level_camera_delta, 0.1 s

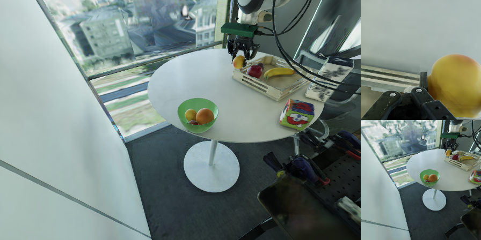R 259 326 681, -1 100 -1, -67 0 75, 56. Camera 448, -6 71 70, 100 8 0

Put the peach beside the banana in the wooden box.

R537488518502497499460
